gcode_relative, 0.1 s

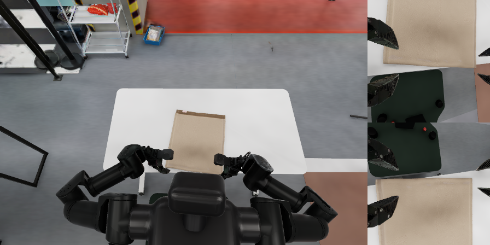R 279 -131 55, 8 45 -89, 99 -14 2, 56. L 301 127 55, 1 -45 -89, -100 4 -4, 56. Camera -16 21 1228, 45 3 -89, 4 -100 -1

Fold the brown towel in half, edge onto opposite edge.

T1 G91 G1 X-1.5 Y1.4 Z-2.1 A-0.5 B0.5 C0.8 S55.1
T2 G91 G1 X-1.7 Y-0.2 Z-2.0 A0.6 B0.5 C-0.9 S55.1
